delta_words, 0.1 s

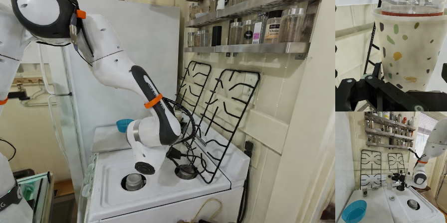R 38 308 777, 30 -14 94, -95 0 31, 87. Camera 508, 1 34 94, 100 -2 0

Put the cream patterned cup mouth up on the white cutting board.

R right 9 down 10 away 6 cw 1 open 1
